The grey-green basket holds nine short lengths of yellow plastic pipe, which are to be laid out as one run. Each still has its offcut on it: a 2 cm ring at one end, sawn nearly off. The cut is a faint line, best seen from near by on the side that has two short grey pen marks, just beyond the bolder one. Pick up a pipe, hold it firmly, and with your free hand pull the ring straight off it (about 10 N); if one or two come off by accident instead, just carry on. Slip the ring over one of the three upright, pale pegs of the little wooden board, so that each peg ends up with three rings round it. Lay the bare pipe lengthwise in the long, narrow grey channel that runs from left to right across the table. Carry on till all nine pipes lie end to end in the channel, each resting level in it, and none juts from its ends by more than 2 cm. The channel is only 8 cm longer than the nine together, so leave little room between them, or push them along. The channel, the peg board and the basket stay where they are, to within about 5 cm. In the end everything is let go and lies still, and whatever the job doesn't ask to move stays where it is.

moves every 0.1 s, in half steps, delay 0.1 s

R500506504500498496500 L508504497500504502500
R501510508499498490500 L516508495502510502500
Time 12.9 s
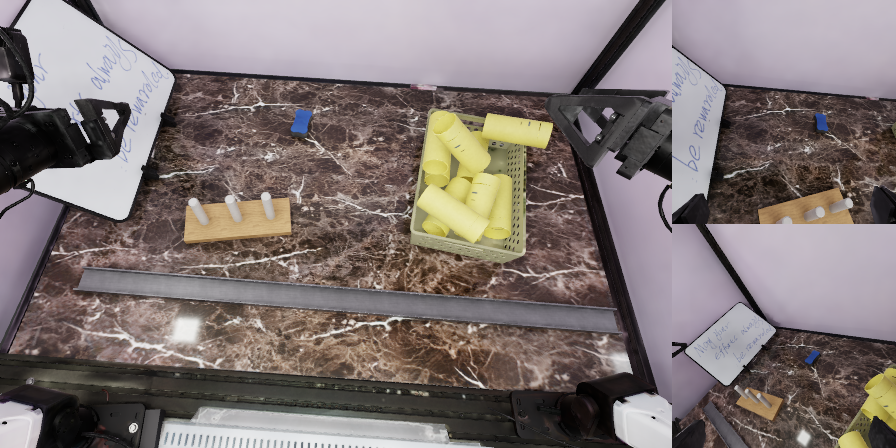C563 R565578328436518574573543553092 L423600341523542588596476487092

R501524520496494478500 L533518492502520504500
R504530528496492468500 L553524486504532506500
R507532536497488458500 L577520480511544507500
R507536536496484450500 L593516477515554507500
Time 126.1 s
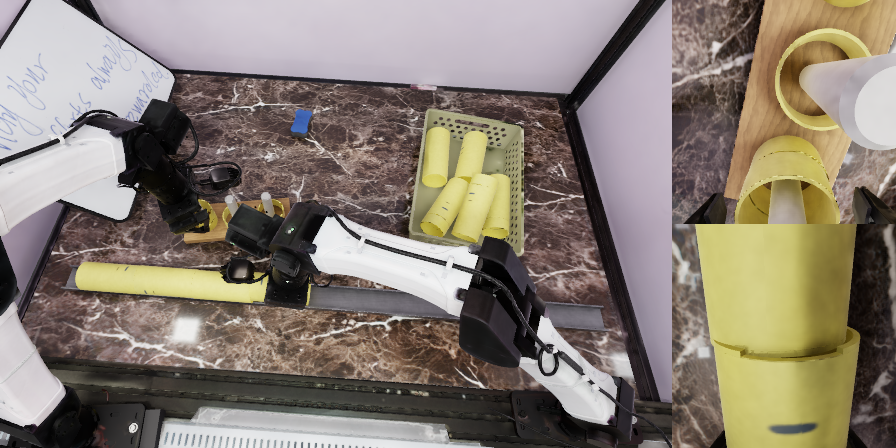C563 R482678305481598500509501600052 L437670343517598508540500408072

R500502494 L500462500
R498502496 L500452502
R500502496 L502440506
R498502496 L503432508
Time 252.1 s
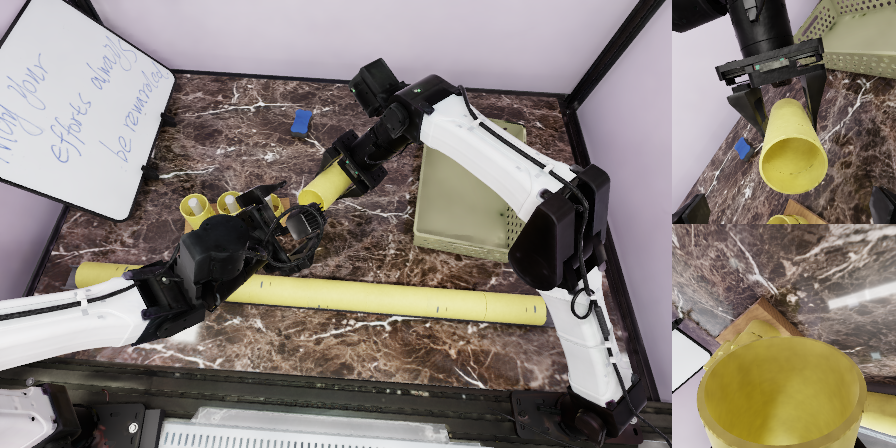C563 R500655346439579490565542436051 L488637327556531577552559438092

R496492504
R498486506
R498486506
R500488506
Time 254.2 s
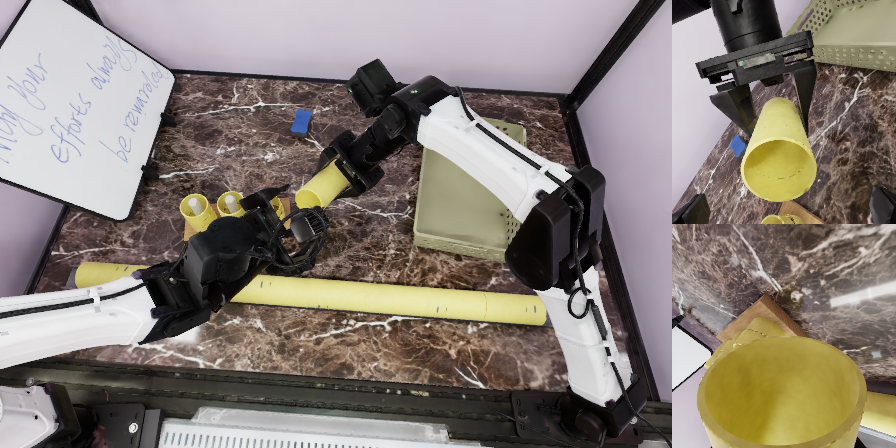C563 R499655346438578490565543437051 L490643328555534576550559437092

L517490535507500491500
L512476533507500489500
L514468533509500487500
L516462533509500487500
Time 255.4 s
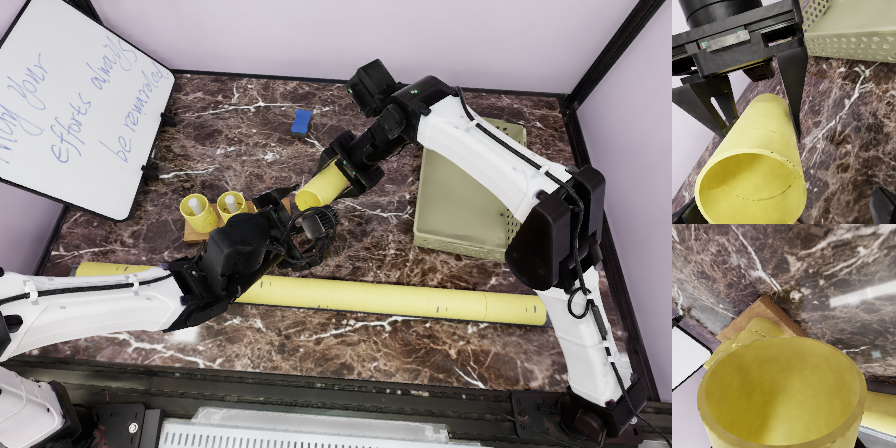C563 R499655346438578490565543437051 L492648332556534576550559437092

L508462522507500491500
L508464522507498489500
L507468520505498492500
L505480512504500494500
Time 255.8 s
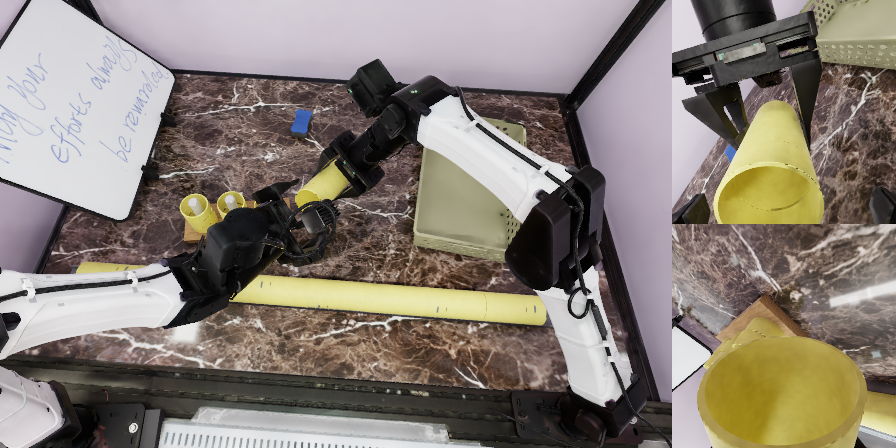C563 R499655346438578490565543437051 L493644334556530577552559438092

L502492504
hold
L500504498
L500504498
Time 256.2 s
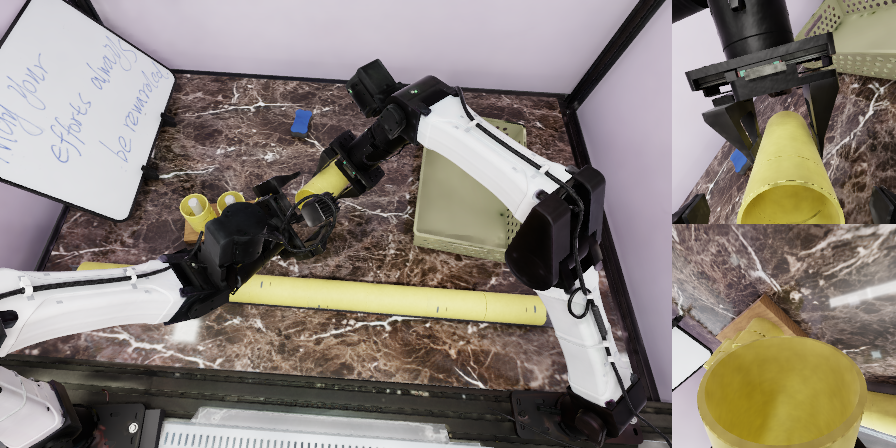C563 R499655346438578490565543437051 L493643335557529577553559439092

L500504498
L500504498
L500504498
L500504498
L500504498
L500504498
hold
L500502498500500500460
L498502500500498500460
L498502500500498500460
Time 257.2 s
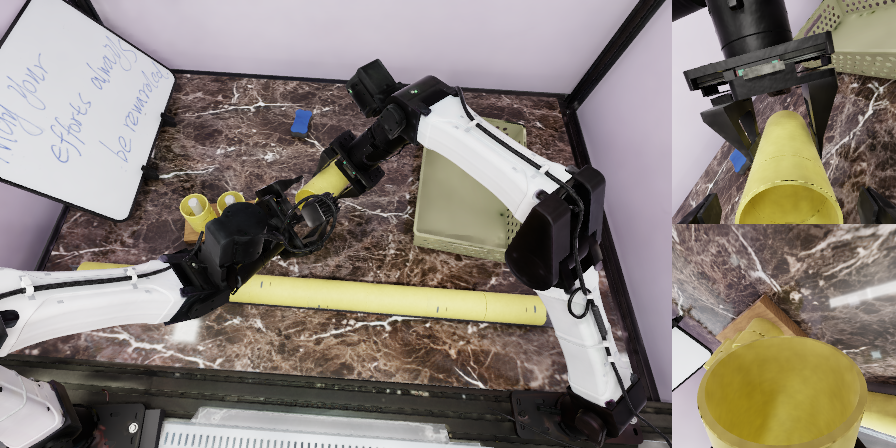C563 R499655346438578490564543437051 L493643335557529577552559439053

L498502500500498500460
L496502500500498500460
L496502500500498500460
L496502500500498500460
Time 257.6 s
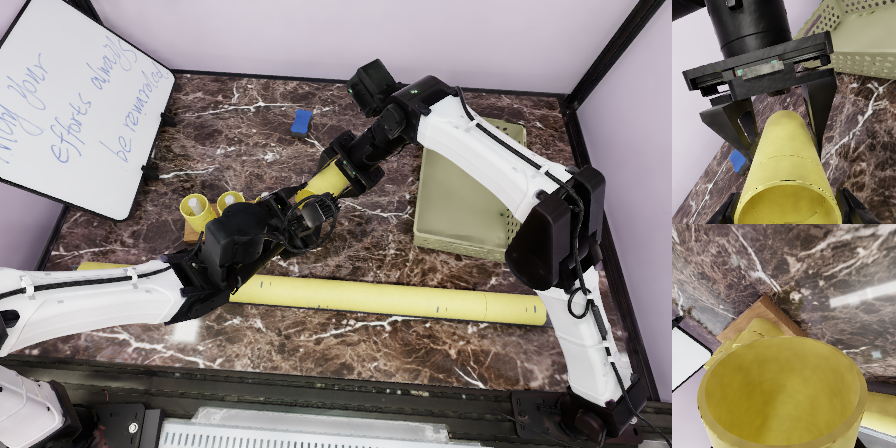C563 R499655346438578490564543437051 L493643335557529577552559439052

R502500502 L496500496
R502500504 L493498490
R505504508 L487492481
R505506510 L480486471
R507510516 L471480456
R512516523 L464474446
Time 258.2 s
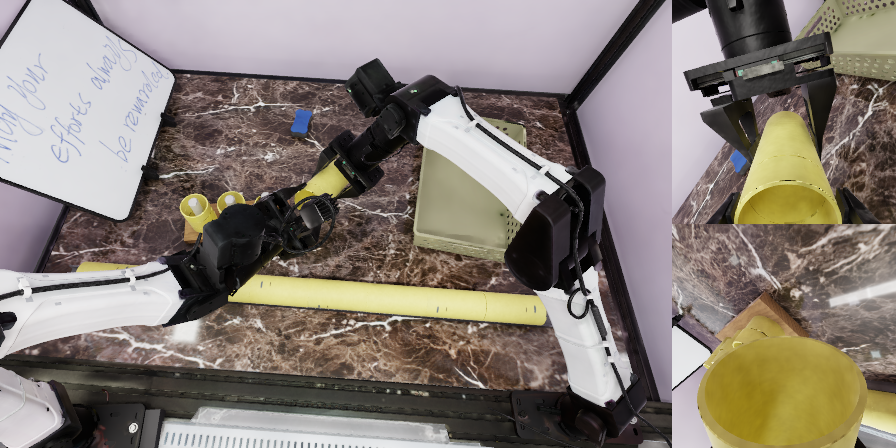C563 R498653345438578489565543437051 L492641333557528577553559439052

R523526534 L462474441
R534542550 L461480437494498504490
R558552556505502490490 L462490443489498509490
R581556560511498485490 L460500451485498511490
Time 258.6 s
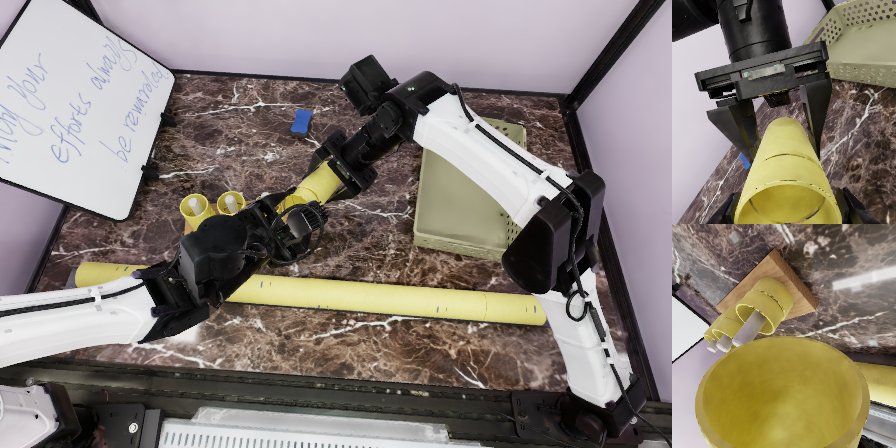C563 R497650344435575487566546440051 L488636326558526577554559440052

R592544525511482485490 L464510477475498516490
R580530476511462487490 L465524493467498520490
R553526456507462489490 L474526498471498518490
R556506444509458489490 L479516510469500516490
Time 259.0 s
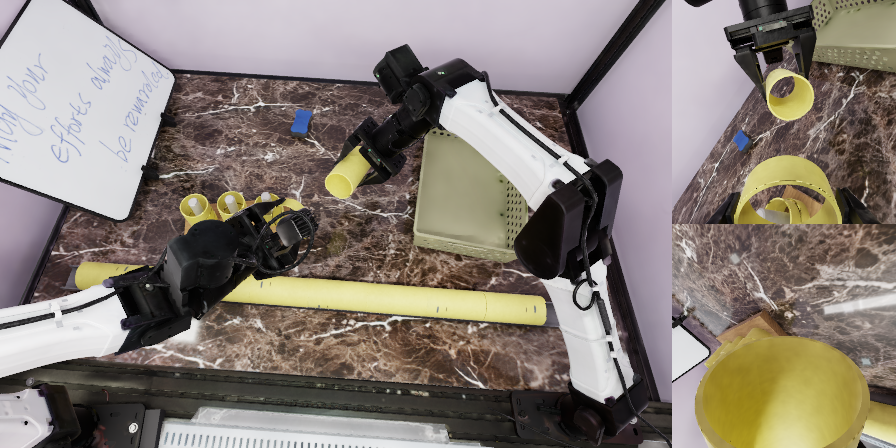C563 R511654350440579487572545447051 L484638324554539575550557435052

R568486449514456493490 L479512518465500517490
R565486453512462493490 L485508517467502514490
R577490452511458491490 L483516519463502517490
R585500450511456489490 L483538513455502521490
